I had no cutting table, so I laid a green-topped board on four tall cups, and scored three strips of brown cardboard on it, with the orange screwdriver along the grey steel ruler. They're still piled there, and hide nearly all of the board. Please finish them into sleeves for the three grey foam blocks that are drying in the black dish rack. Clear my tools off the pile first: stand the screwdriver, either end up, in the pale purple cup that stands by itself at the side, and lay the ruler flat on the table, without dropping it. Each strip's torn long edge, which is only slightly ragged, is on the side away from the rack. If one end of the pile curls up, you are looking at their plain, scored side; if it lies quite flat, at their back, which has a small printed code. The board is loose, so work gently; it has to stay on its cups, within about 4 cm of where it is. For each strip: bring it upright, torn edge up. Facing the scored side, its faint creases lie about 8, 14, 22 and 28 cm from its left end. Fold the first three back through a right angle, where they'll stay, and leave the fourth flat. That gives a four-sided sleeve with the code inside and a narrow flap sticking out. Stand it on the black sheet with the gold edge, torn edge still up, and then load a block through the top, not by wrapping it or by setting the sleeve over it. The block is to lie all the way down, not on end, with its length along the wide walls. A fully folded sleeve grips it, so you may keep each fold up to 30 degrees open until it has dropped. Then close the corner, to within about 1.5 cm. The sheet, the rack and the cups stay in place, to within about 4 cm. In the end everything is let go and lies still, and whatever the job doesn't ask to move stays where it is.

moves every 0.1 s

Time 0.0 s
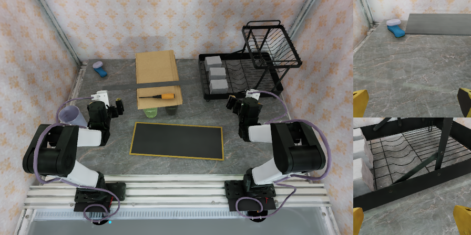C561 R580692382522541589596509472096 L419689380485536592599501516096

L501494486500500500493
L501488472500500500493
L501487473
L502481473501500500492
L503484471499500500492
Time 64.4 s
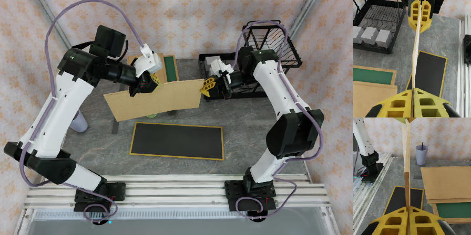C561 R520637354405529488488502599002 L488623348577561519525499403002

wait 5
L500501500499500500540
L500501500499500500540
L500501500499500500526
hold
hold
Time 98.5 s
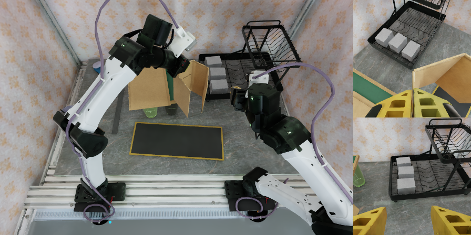C561 R560633353504541591600501496048 L512624372565563544557499418002

R510518503490485498509 L527502481501508500498
R510519508489483499509 L531502480501509500498
R516517511490486499500 L534503479501510500498
R505518520493486500500 L538506476500511500498
R492518530497484501500 L540515478499511502498
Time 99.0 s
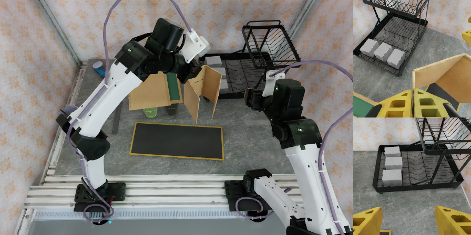C561 R572639355501550586600498499056 L522620362571559538547500412002

R488517535498486502500 L539520482498510504498
R489517542501489502500 L537522483498510504498
R487518545503491502500 L533523483498510504498
R486520549504492502500 L530526481497510505498
R489512538505494503500 L524523487498508505498
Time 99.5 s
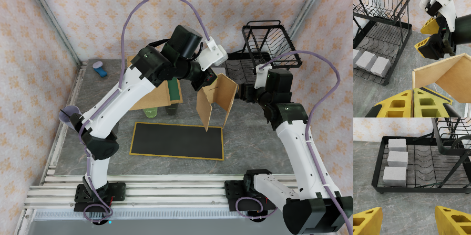C561 R570648369496556583600498506056 L534621354576558530537499407002

R488512538504494502510 L519530491498507505498
R486515539501494502510 L513537495498507506498
R484522544498494502505 L512543496498507506498
R480525543494493501521 L509539495500508503498
R477518542494492501521 L507529495503508500498
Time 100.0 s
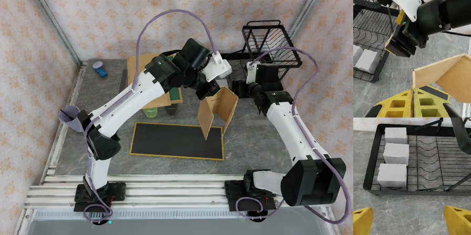C561 R569660381495564576600498508081 L537637353573565522532495405002

R474514541494491501511 L505521495504508498498
R477522537494492501509 L505514497506508496498
R480533530493493501509 L505515498506508496498
R481540526493493501505 L505520497505509497498
R483540526497494501500 L505522498504508498498
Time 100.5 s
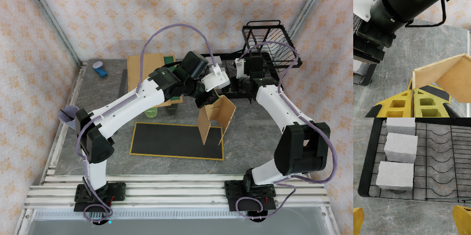C561 R564672391493574567599498513094 L539646351575564517525496403002

R485537527501494502500 L503523499504508498498
R487537528504495503500 L501522500504508498498
R488530521504496503500 L500514500504506499498
R489524513503496503500 L500518500504507498498
R490514508502496503500 L501526499504508498498
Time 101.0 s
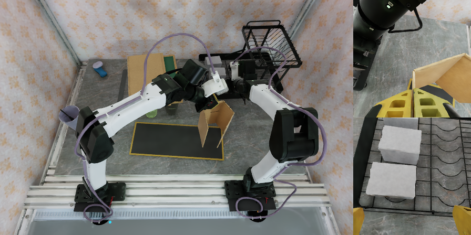C561 R563681397493573567599497513094 L540654351577563513519497402002

R490509507503496503500 L500526498502507500498
R490511505501496503500 L500527499502507500498
R490512504501496503500 L502524499503507499498
R491512502500496502500 L501530499502507500498
R493509501499496502500 L500532499501506501498
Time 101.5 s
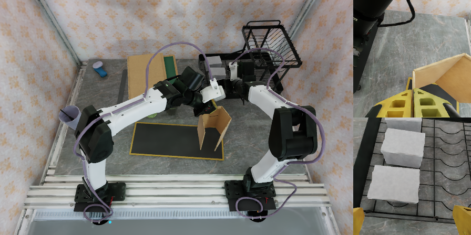C561 R562683399490572569599499515094 L539662351578561509513497401002

R495503501 L502528500501504501498
R497500501 L502526500501503502498
L501528500500503502498
L501529499500503503498
L501532499499503504498
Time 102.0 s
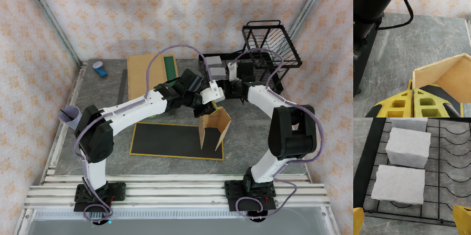C561 R560684399488572568598500518094 L540663351580559509512499401002

L501533499499502504498
L501535499499502504498
L501538498498502505498
L501535498498502505498
L501531498498502505498
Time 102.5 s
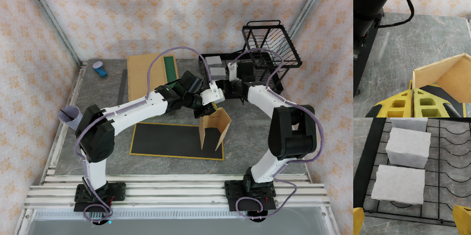C561 R560684399488572568598500518094 L541665351580559509512499401002

L500530498498502505498
L500530497498502505498
L500530497498502505498
L500530497498502505498
L499527498498502505498
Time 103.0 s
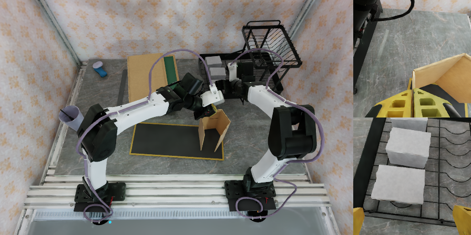C561 R560684399488572568598500518094 L541670351579561508511499401002

L499517498499502503498
L499504499
L500498499
L500497499
L500498499
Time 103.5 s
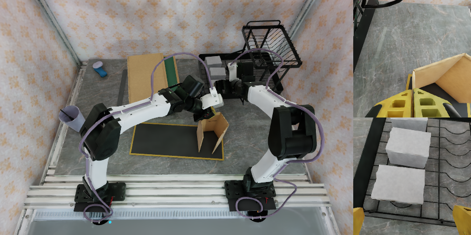C561 R560684399488572568598500518094 L540673351578562507510498400002

L500498499
L500498499
L500498500
L499498500
L500498500
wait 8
R498501503500501500500 L499498500500499500522
R496503506500502500500 L500498500500499500522
R494505508501503500500 L499499500500499500516
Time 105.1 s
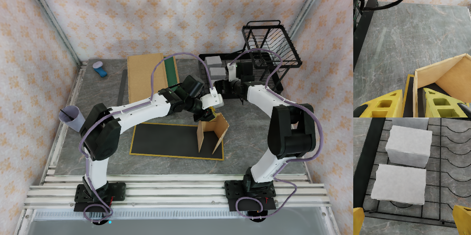C561 R560685399488573567598500518095 L541673351578562506509498400023

R493504509501504500500
R494502511502505500500 L496487500
R495500514503506500500 L493476500
R495499515504507500500 L489466499
R495499515504507501500 L486457498
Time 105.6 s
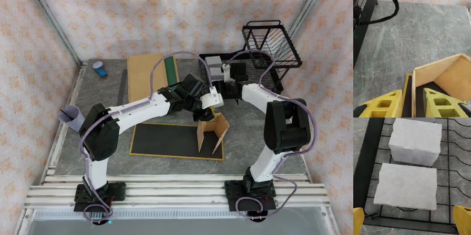C561 R556689401489575565599500516095 L540671350577563506510498400023

R496498515505507501500 L473459497501500501500
R496497516506507501500 L460468496500500504500
R498494515506506500500 L465481496499501505500
R499492513506505500500 L463491493499501507506
R501490511506504501500 L464500490498502508506
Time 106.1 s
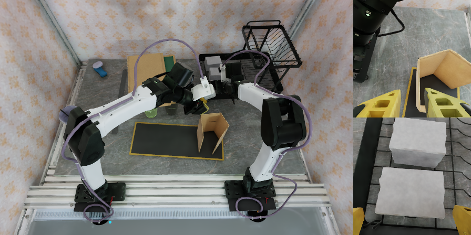C561 R555691403492575565599500513095 L530659351577563509512500401026

R501491510506504501500 L462502489497502509500
R501491509505503501500 L470502491498502507500
R501492508505503501500 L474502491498502506500
R501493507504502500500 L476504489497502506500
R501495505503502500500 L476504490497502506500
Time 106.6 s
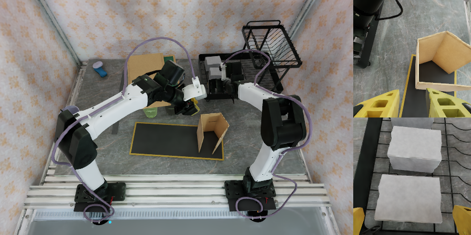C561 R555690405493573568599500511095 L521659350573568508511500401029

R500497503 L478502492498502505500
R499498501 L480501492498502504500
R499500500 L482502491498502504500
L483502491497502504500
L483502491498502504500
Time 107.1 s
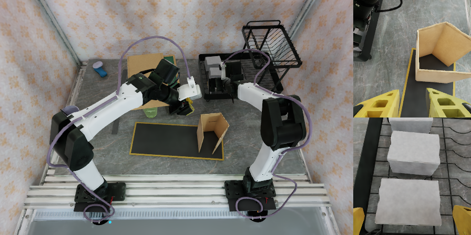C561 R555689405494572569600500510095 L516658350571570508511500401029

L484502492498502504500
L486502492498501503500
L489502492498501503500
L491502493498501502500
L492502493498501502500
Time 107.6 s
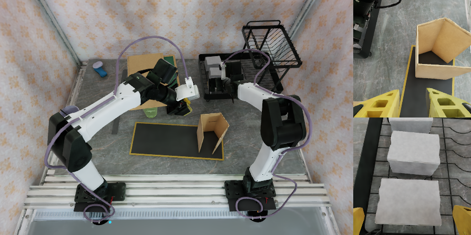C561 R555689405494572569600500510095 L514658350570571508511500401029

L492502494498501502500
L492501494498501502500
L494501495
L496501496
L498502497
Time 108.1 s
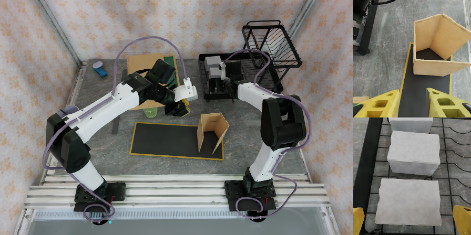C561 R555689405494572569600500510095 L512658348569572506510499401029

L499502499
hold
hold
hold
R500506503
R499511506
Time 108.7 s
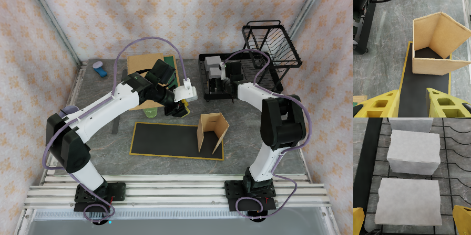C561 R555690405494572569600499510095 L512659348569572506510498400029

R499509506
R499507508
R499503510
R499503511503500501500
R499501508
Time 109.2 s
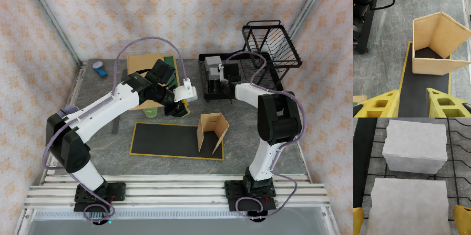C561 R555695407494574567600499510095 L512659348569572506510498400029

R500501507
R500500508
R499502509
R500504508
R500502507
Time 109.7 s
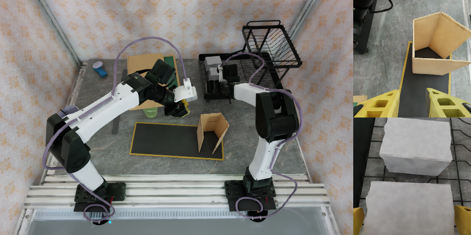C561 R554698409494573568600499510095 L512659348569572506510498400029

R500499506
R500497505
R500496504
R501496504
R501497503
R501497503
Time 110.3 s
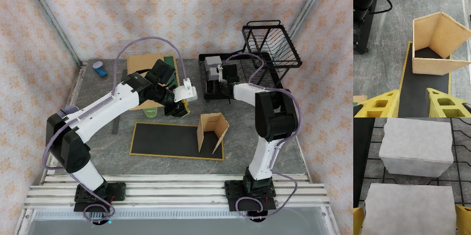C561 R554698409494573568600499510095 L512659348569572506510498400029

R500497503
R499498502
R499498501
hold
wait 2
R499500500500499500495
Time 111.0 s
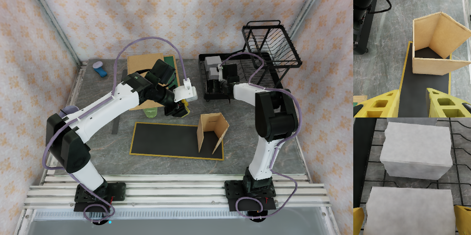C561 R554697410494572569600499510094 L512659348569572506510498400029

R500500500500499500495
R500500500500499500494
R500500500500499500494
R499500500500500500494
R499500500500500500494
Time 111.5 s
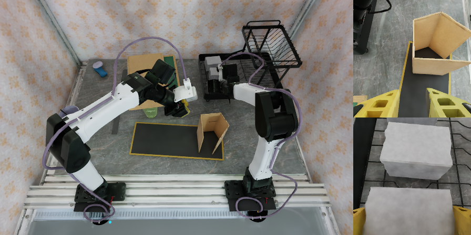C561 R554697410494572569600499510083 L512659348569572506510498400029

R500500500500500500494
R500500500500500500494
R500500500500500500494
R500500500500500500494
R500500500500500500495
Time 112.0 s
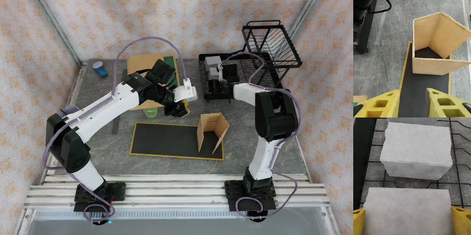C561 R554697410494572569600499510079 L512659348569572506510498400029

R500500500500500500507
R500477495
R500454490
R501434485
R502417479
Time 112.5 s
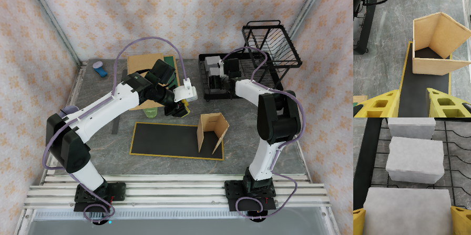C561 R554687410494571570600500510079 L512659348569572506510498400029

R504415470
R504425461
R504439450494500499500
R503446445492500499500
R504455438492498498500
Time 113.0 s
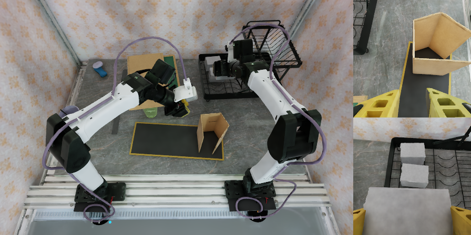C561 R554656401492568573599500511079 L512659348569572506510498400029

R505460433493497498500
R506476431494495498500
R506487433495493499500
R505499435494491498500
R503511450492492498500
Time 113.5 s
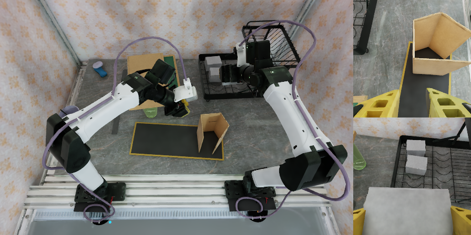C561 R555643381488567573599500517079 L512659348569572506510498400029

R501513452493492498500
R500514449493491498500
R501512440494490498500
R500507451495492499500
R497507451496494499500
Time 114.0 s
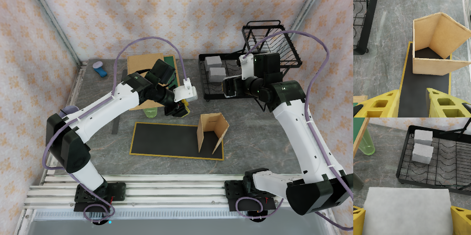C561 R555642367482568571597499525079 L512659348569572506510498400029

R494513450494497499500
R493517443493498498500
R499514454494501499500
R502513456494508498500
R502516456494513498500
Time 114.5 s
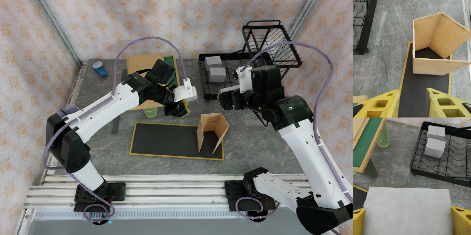C561 R548641352476568570595501532079 L512659348569572506510498400029

R499519449493516497500
R509518461494517497500
R515516464496521496500
R516516464496523495500
R510515460497521495500
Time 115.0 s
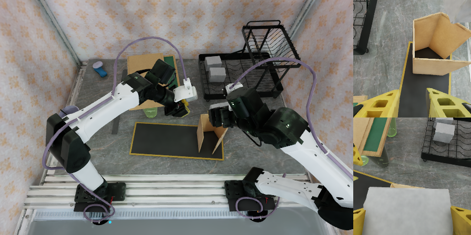C561 R539644336479571567596503526079 L512659348569572506510498400029

R517511468499521495500
R521511481501522495500
R520510488502519496500
R517512491503516495500
R516510493503513495500
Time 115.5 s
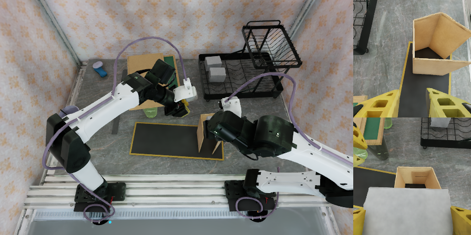C561 R536647327487572568599505514079 L512659348569572506510498400029

R517510495503511494500
R518510496503510493500
R518510496503508493500
R518510496503507492500
R518511496503506492500
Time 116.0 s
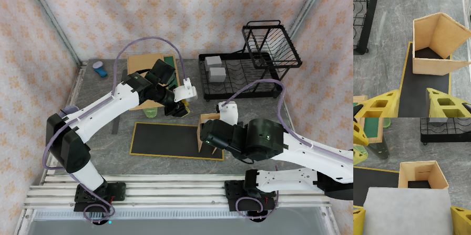C561 R534649324488573568599508508079 L512659348569572506510498400029

R518511498503506491500
R520510500504505491500
R522509501504505490500
R522508502504504490500
R522507502504504490500
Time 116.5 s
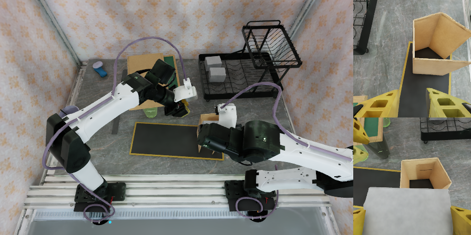C561 R533650324490573568599509506079 L512659348569572506510498400029

R522507502504503489500
R519505501503503491500
R515502501502502493500
R510500501501501496500
R506500500
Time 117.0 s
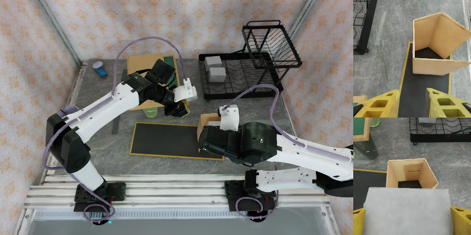C561 R538652324498571570600500504079 L512659348569572506510498400029

R503500500
hold
hold
hold
hold
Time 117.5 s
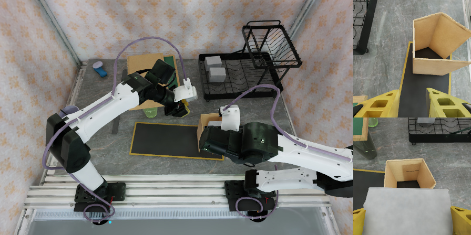C561 R538652324498571570600499504079 L512659348569572506510498400029

hold
R498502511
R496503522500498501500
R493504531500497501500
R485502532499493503500
R480500522499491505500
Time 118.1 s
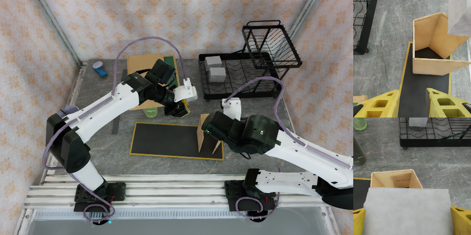C561 R543653333504571570600495500079 L512659348569572506510498400029

R478500520500491505500
R478501519500491505500
R481502521500493505500
R481501516500494505500
R480504511500494505500
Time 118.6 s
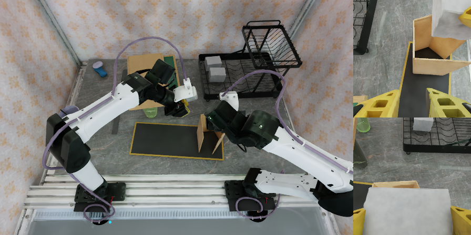C561 R541654338501571570600494505079 L512659348569572506510498400029

R481506508499495506500
R484508508499496505500
R485508507500497506500
R484508506500497506500
R485507505500497506500
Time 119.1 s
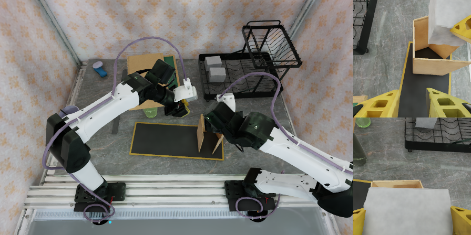C561 R541658339501572569600493506079 L512659348569572506510498400029

R485503505501497507500
R486500505501498507500
R486497505501498507500
R486495505501498507500
R487496505501498507500
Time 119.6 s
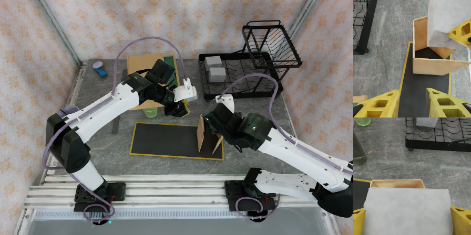C561 R540660339500572569600493507079 L512659348569572506510498400029

R487496505501498507500
R488496504501498506500
R491497503500499504500
R495498502
R497499501
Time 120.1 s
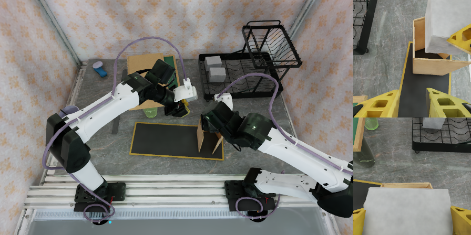C561 R537659340495572570600499508079 L512659348569572506510498400029

R499499501
hold
R500498501
R500498501
R500497501
R500497500
R500497500
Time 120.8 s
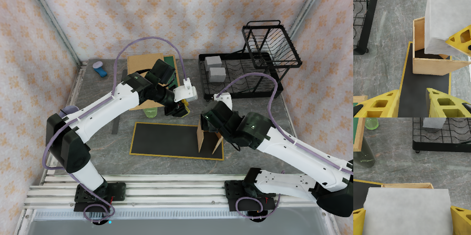C561 R537659341495572569600499508079 L512659348569572506510498400029

R500498500
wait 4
R500502501
R500504503
R500504503
R499504502
R498504501
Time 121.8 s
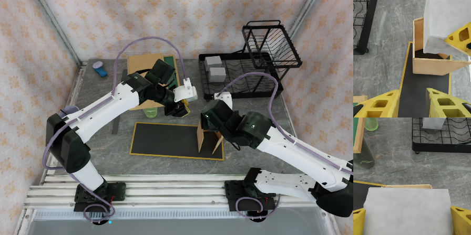C561 R537659341495572569600499508079 L512659348569572506510499400029

R499504501
R499503501
R499503501
R499504500
R500504500
R500504500
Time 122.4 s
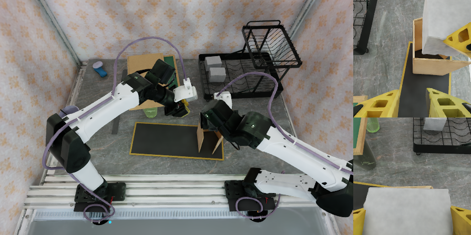C561 R536658342495571570600500508079 L512659348569572506510499400029

R501505499
R501505499
R501504499
hold
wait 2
R500505500
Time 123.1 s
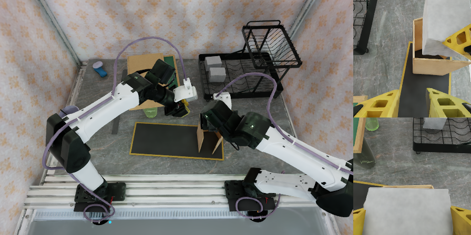C561 R536660341495572570600499508079 L512659348569572506510499400029

R500509500
R500512500
R500512500
R499510501
R499507501502500503500
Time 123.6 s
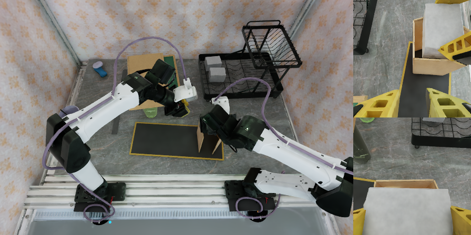C561 R537666341497573568600497508079 L512659348569572506510499400029

R498504501502500503500
R498502501502500503500
R499501501503500503500
R499502501503500503500
R500501500502500503500
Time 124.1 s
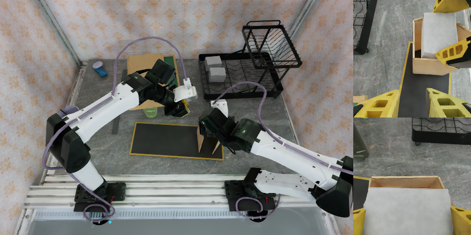C561 R537671341497573568600497508079 L512659348569572506510499400029

R499496501503500503500
R500494500502500503500
R500494500
R501494499
R501494499
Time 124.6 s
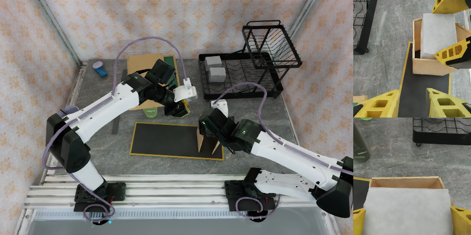C561 R537670341496572569600498508079 L512659348569572506510499400029

R500495499
R500498500
hold
hold
R500500500500500500517
